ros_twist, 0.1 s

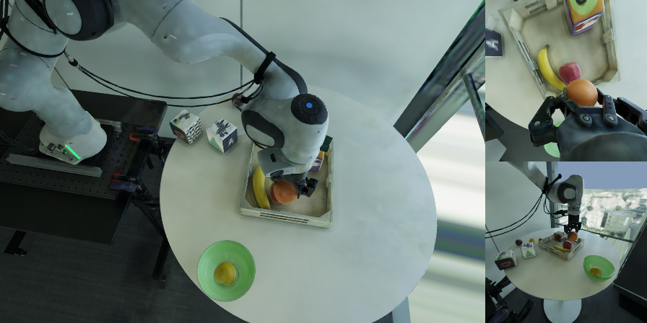R 708 -106 129, 3 1 -100, 94 -33 2, 69. Camera 638 -479 874, -8 51 -86, 99 17 1

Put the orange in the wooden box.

twist: {linear: {x: 0.094, y: 0.105, z: 0.010}, angular: {x: -0.02, y: 0.01, z: -0.36}}
gripper: {position: 0.029}
